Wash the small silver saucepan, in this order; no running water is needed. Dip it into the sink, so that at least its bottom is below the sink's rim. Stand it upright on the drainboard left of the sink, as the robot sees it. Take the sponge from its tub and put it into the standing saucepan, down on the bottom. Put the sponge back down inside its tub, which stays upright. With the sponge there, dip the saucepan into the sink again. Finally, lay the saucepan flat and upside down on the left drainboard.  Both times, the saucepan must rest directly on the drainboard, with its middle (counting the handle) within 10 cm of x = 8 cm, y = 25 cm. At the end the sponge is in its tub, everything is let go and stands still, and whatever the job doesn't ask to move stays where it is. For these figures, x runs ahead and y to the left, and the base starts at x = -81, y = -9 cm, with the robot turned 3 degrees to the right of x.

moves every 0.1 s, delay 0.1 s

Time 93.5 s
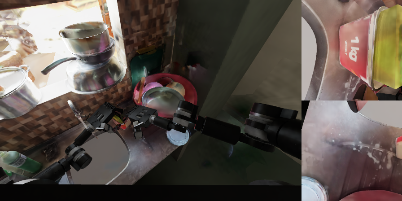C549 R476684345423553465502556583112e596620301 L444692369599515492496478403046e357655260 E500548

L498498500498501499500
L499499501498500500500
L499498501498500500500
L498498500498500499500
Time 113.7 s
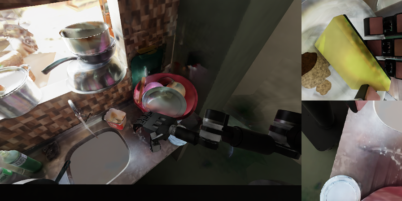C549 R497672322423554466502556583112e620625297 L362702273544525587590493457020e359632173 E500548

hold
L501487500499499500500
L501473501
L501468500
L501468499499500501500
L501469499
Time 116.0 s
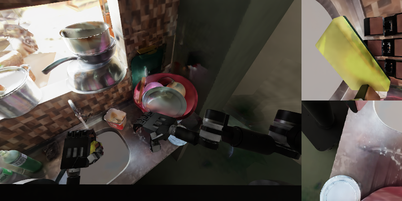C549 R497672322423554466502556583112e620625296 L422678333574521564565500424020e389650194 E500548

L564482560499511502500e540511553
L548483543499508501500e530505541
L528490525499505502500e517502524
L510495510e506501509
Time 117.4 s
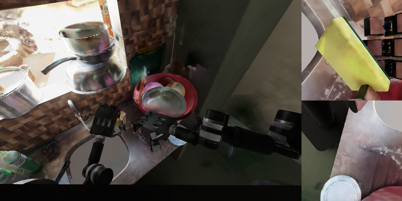C549 R497672322423554466502556583112e620625296 L447673361582530549550503414020e401657222 E500548

L498501514501503504500
L499501508
L499501508500501503500
L498502512500502504500
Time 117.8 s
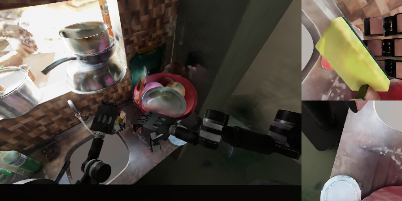C549 R497672322423554466502556583112e620625296 L447673365582533546547506412020e397659227 E500548

L497501514500502504500e487504517
L498501508
L499500508500502502500
L499502512500502504500
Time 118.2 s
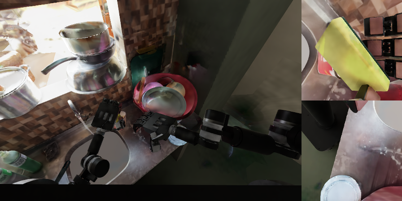C549 R497672322423554465502556583112e620625296 L446674370582538543544508411020e394660233 E500548

L498502514500502505500
L499501508
L498500508500501502500
L498502512500502503500
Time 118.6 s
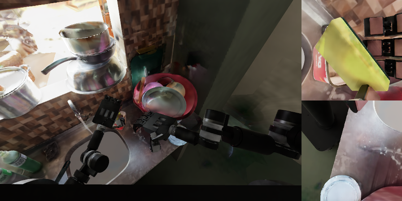C549 R497672322423554466502556583112e620625296 L446674374581542542542510410020e392660237 E500548

L498502514501502505500
L497502514500503505500
L497503514500503504500
L497502512500502503500
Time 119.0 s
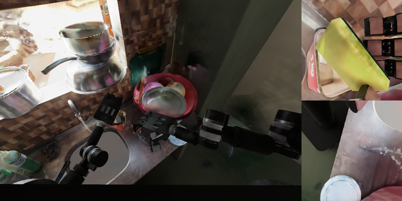C549 R497672322423554466502556583112e620625296 L445676381579547539537513408020e387660245 E500548

L498506509499504502500
L498509508498506500500
L497505506499504500500
L497506502499503499500
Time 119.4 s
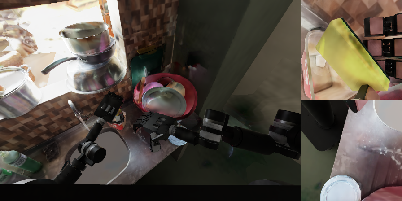C549 R497672322423554466502556583112e620625296 L444678384581548533531511406020e380659251 E500548

L498509499498505497500
L498509499498505498500
L498506500499503499500
L498506500498503498500
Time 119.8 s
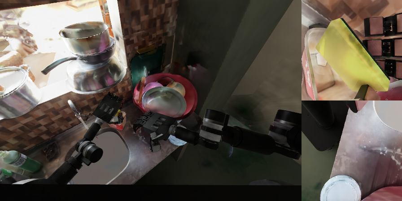C549 R497672322423554466502556583112e620625296 L444681383585546526526507404020e374658255 E500548

L498507500498503497500
L498506501498503497500
L499506500498503497500
L499505500499503498500
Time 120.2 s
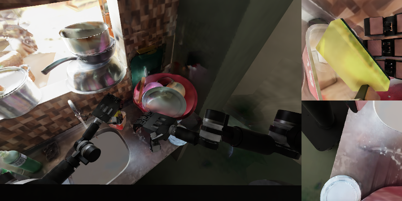C549 R497672322423554466502556583112e620625296 L443684383588543521522503402020e369657258 E500548

L499505500499502498500
L499504501498502497500
L500504501498502496500
L499504501499501496500
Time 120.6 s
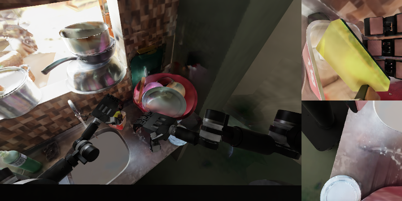C549 R497672322423554466502556583112e620625296 L443686383591539517518500402020e366656261 E500548

L499504500499501497500
L499503501499501498500
L500503501499501498500
L500503500499501497500
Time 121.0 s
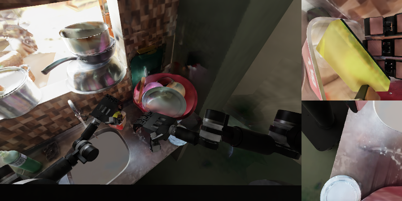C549 R497672322423554466502556583112e620625296 L443687383592535515517497401020e364655263 E500548

L500503501499501497500
L500502501499501497500
L500502501499501497500
L499503501499501498500
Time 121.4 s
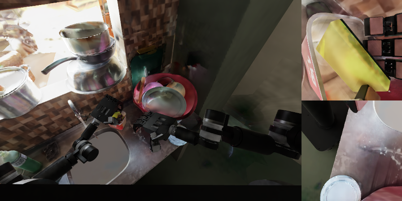C549 R497672322423554466502556583112e620625296 L443688384594531513515494401020e364655265 E500548

L499503500499501498500
L500502500499501497500
L500502501499501497500
L500503501499501497500
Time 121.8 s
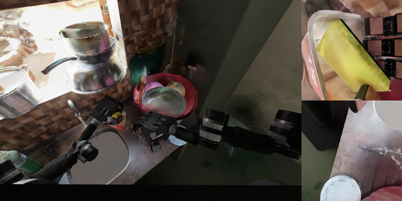C549 R497672322423554466502556583112e620625296 L443689384596527511513492401020e363654266 E500548

L500503501499500497500e506501500
Le507503497
hold
hold
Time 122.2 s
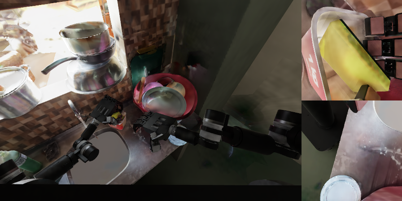C549 R497672322423554466502556583112e620625296 L443690384597524510513491401020e364654266 E500548

hold
hold
L499500498
L498499497
L498499496
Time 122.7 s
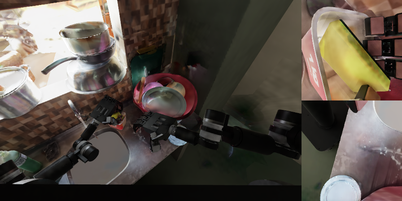C549 R497672322423554466502556583112e620625296 L443690383597524510513490401020e364654266 E500548

L498499496
L498499496500500500508
L497498496500500500508
L497498497
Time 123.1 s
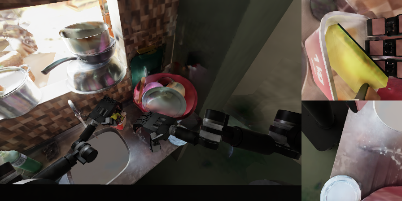C549 R497672322423554466502556583112e620625296 L442689382597524510513490401027e363655264 E500548

L498499497500500500505
L498499497500500500507
L498499497
L499499497e503502494
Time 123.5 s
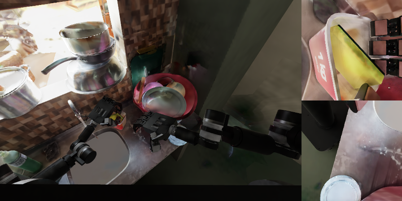C549 R497672322423554466502556583112e620625296 L441689380597524510513490401034e362655262 E500548

L499499498e503502495
L500500500
L500500500
hold
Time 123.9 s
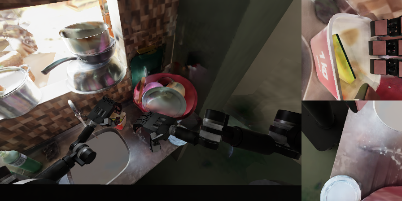C549 R497672322423554466502556583112e620625296 L441688380597524510513490401034e362655261 E500548

hold
hold
L499500494498499501514
L497500488496499501514
L496500486496499501500
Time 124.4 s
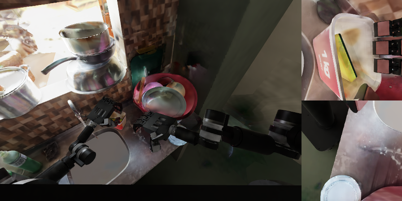C549 R497672322423554466502556583112e620625296 L440688377596525510514488402049e362656258 E500548

L497501491497499501500
L498501491497499501515
L497500488496498501515
L496500486496498501500
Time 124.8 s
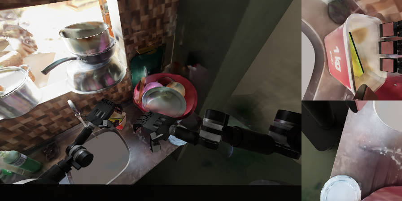C549 R497672322423554466502556583112e620625296 L439688373595528511516483403064e361657252 E500548

L498500490
L498502490497499501512
L498504488496498502513
L498503487496497501500
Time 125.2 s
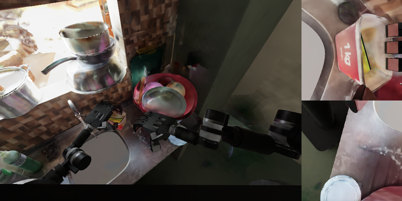C549 R497672322423554466502556583112e620625296 L437689368594531511519479404076e363658245 E500548

L499505487496497501509
L500508488496497501510
L500508489497498501500
L502510493498498501500
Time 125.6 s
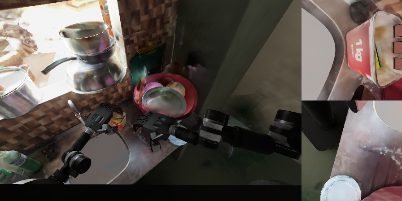C549 R497672322423554466502556583112e620625296 L437692363593534513523474406087e368659238 E500548

L503512496499497500500
L503510497
L503510499
L504510501
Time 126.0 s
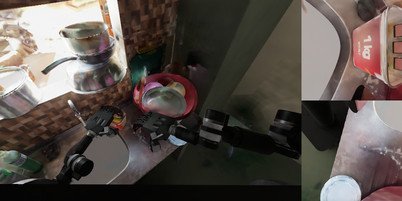C549 R497672322423554466502556583112e620625296 L438696362593534516525473407086e371660236 E500548

L504509501500501501500
L506505502500506501500
L507502503501510501500
L503501504502510502500
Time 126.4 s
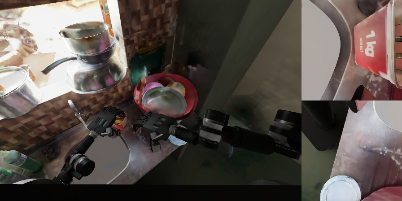C549 R497672322423554466502556583112e620625296 L441699363594534510520473406086e367659241 E500548

L503500504501509502500
L504500504501509502500
L504500503501508502500
L503500503501507501500
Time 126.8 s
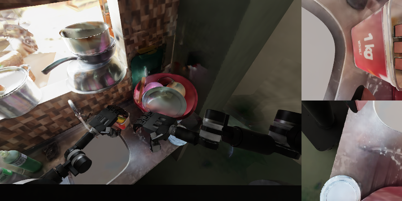C549 R497672322423554466502556583112e620625296 L443699364593536496506475403086e356656253 E500548

L503500503501506501500
L502501503501506502500
L502500502500506501500
L502500502500505501500
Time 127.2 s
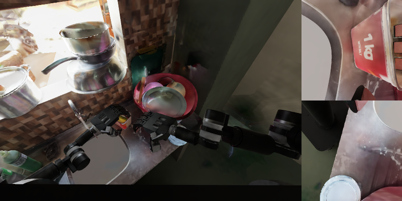C549 R497672322423554466502556583112e620625296 L444699364592537489498476403086e351652261 E500548

L502500502501504501500
L502500502501504500500
L501500502500503500500
L501500502500503501500e504501503
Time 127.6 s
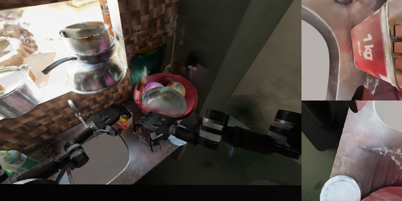C549 R497672322423554466502556583112e620625296 L445699365591537483492476403086e349650266 E500548

L502500501501504501500e505501503
L502502501501504501500
L502501502500504501500
L501500502501503501500
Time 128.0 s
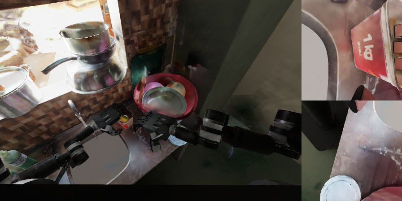C549 R497672322423554466502556583112e620625296 L446699365590538478486477404086e349649269 E500548

L501500501501503500500e502499506
L502500501500504500500
L502501502501504501500
L502500502501503501500
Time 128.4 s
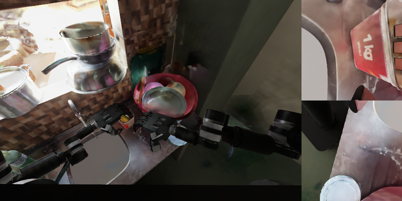C549 R497672322423554466502556583112e620625296 L447699366588539474482477404086e349648272 E500548

hold
hold
hold
hold
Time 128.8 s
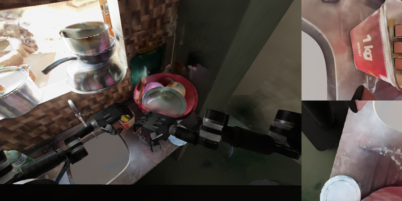C549 R497672322423554466502556583112e620625296 L447699366588539473480478405086e350647274 E500548

L503500503
L505500506
L501490502501498497500
L497481496501496495500
L496481490501493494505
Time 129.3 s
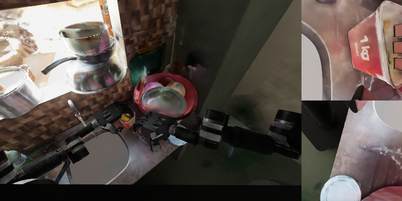C549 R497672322423554466502556583112e620625296 L448696367589537475481479404086e351648272 E500548

L497482487501491494505
L500489485499492495505
L502495485499493497500
L503497486499493498500
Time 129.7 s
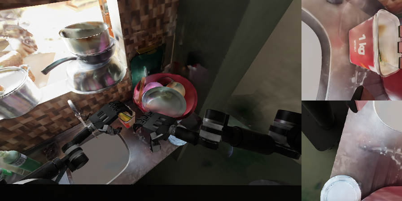C549 R497672322423554466502556583112e620625296 L447689361594531487493481402095e352653257 E500548

L504497486499492497500
L503498490499495498500
L503498489499495498500e507504482
L503496489499493498500e514506474
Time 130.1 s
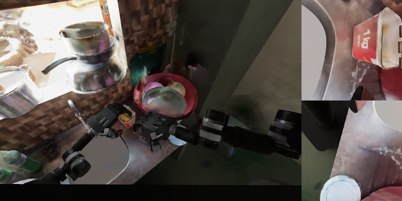C549 R497672322423554466502556583112e620625296 L448688357596529496502481402095e359657245 E500548

L506496485498492496500
L505497486499492497500
L504499489499494498500
L507493488499490497505
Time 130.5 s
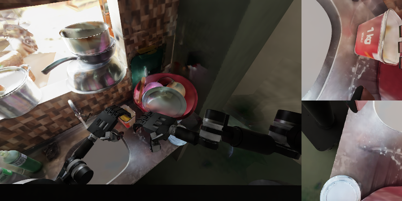C549 R497672322423554466502556583112e620625296 L450687352597526505511479403095e368659233 E500548

L511486485499484496505
L514482486499482494500
L515480490499482494500e569486462
L516479491500482495500e565480469
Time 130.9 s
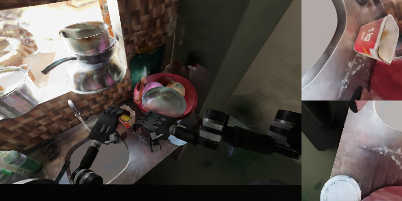C549 R497672322423554466502556583112e620625296 L454680347594521527532478408100e392657216 E500549

L517478491500483493500
L510489495499490496500
L504498498499498498500
hold
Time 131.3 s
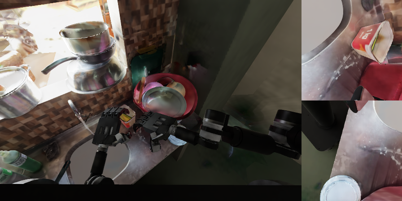C549 R497672322423554466502556583112e620625296 L458674345588516544547475415100e412650206 E500549

hold
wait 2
L494502496500499501500e497499495
L477508482500497502500e488498481
L458514464499495503500e474493464
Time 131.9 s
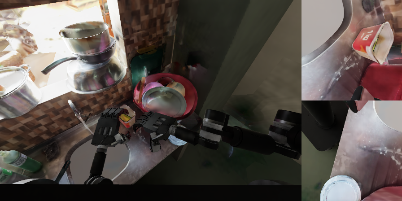C549 R497672322423554466502556583112e620625296 L454675342587516546549476416100e408649201 E500549

L444515448497494505500e463487449
L437510435497494505500e455477439
L436502427498496505500e449465435
L442492425497497506500e447455437
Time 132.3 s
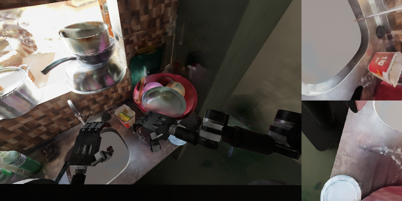C550 R497670323424554464500556583112e620623301 L430676321581523554559477422100e396640182 E500549

L450483428496498505500e448447443
L461477437497500503500e451445453
L471476449497501502500e458448465
L481480462497501501500e468458477
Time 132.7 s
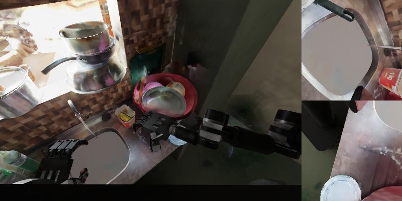C549 R497672322423554465502556583112e620625297 L409668291579530553560478423100e371620161 E500549

L489487478e481474487
L497496492e493490496
hold
hold
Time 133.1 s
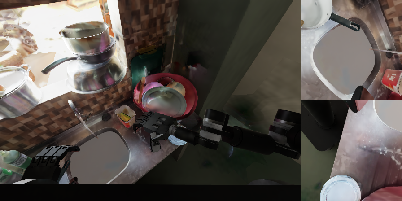C549 R497672322423554466502556583112e620626296 L406665286579531552560477423100e365611156 E500549

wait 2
R496501498501499501500e497505497
R485503491502497503500e493518486
R474505482503496507500e488533470
R467506477504496511500e485542456
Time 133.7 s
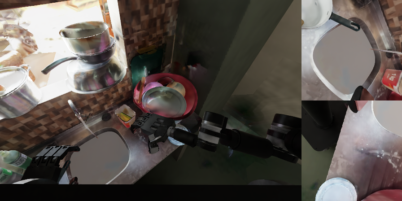C549 R491672319422551464496553585112e617633288 L406665286579531552560477423100e365611156 E500549

R466507476505497511500e483545444
R470508477505499510500e480542437
R476509480505502510500e482535434
R484510484505503508500e484527439
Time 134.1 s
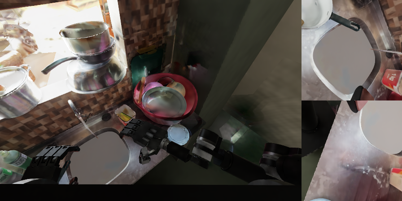C549 R479675312416543467487543589112e610647269 L406665286579531552560477423100e365611156 E500549

R491509488504503504500e487517451
R496506492502503502500e492509470
R498502496e497503488
hold
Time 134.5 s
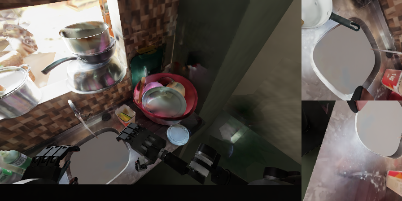C549 R476678307413540472488538592112e605655252 L406665286579531552560477423100e365611156 E500549

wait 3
B499503505
B498505511
B497508516
B497510520
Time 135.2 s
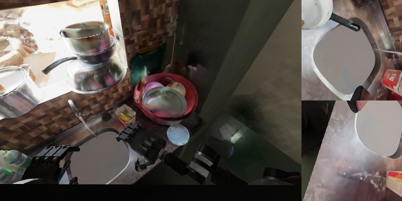C549 R475678307413540472488538592112e605655252 L406665285579531553560477423100e365611156 E500549

B497511522
B497512523
B498512524
B498513524
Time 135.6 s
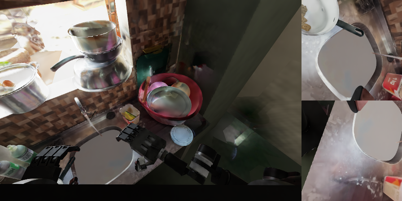C549 R477674308413540471486538592112e607651255 L408661285578531554561477425100e369607155 E500549

B498513525
B498513525
B497513525
B497512525
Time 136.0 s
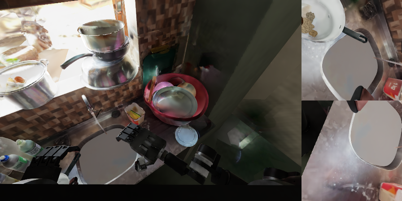C549 R482671304414540469484538591112e614648254 L414659279577531556563477426100e378605148 E500549

B497512524
B498512525
B498513525
B498513525
